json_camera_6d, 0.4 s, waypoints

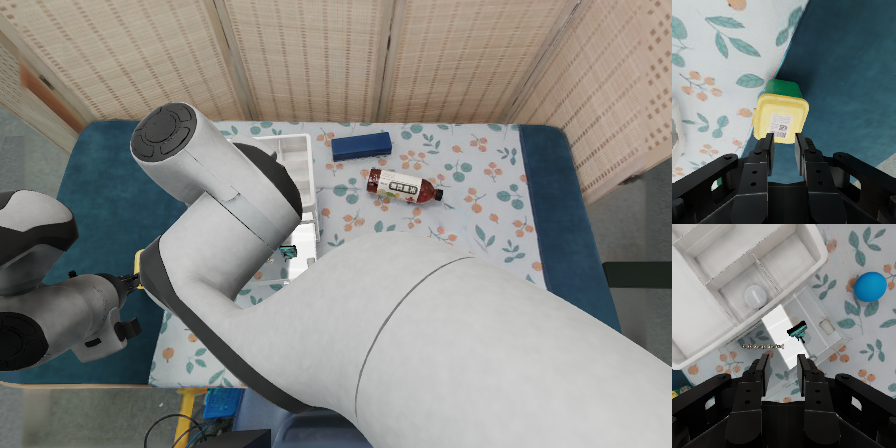R -140 6 651, 7 29 96, 86 47 -20, 26. L -411 115 717, -16 -4 99, -94 33 -13, 20. Camera 860, -1 -40 -91
{"right": {"position": [-0.140, 0.006, 0.651], "rotation": [0.507, -0.835, 0.213, 0.859, 0.470, -0.203], "gripper": 0.026}, "left": {"position": [-0.411, 0.115, 0.717], "rotation": [0.318, 0.944, 0.093, -0.935, 0.328, -0.134], "gripper": 0.020}}

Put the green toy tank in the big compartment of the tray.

{"right": {"position": [-0.113, 0.049, 0.703], "rotation": [0.073, -0.995, -0.072, 0.997, 0.075, -0.025], "gripper": 0.048}, "left": {"position": [-0.411, 0.115, 0.717], "rotation": [0.318, 0.943, 0.094, -0.935, 0.328, -0.134], "gripper": 0.020}}
